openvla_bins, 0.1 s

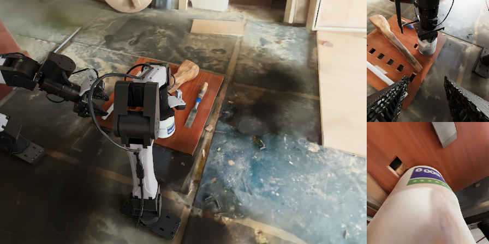R -85 0 868, -2 64 77, 55 65 -53, 3. L -274 -57 758, 70 34 62, 15 79 -60, 70. Camera 776, -1 -60 -80

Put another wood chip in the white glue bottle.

127 128 128 128 128 128 0 128 128 128 128 128 128 189
